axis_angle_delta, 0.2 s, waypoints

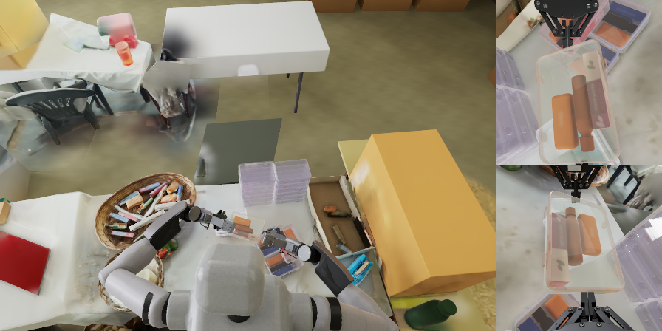R 375 -81 140, 53 64 -55, 84 -33 42, 0. L 419 92 143, 22 -50 -84, -86 31 -41, 0. Camera -128 -35 1419, 56 3 -83, 3 -100 -1

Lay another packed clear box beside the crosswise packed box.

right position: -6.3 -2.0 0.4; rotation: 0.08 0.04 -1.00 11.6
left position: -2.6 -6.0 0.2; rotation: -0.07 0.03 -1.00 14.5
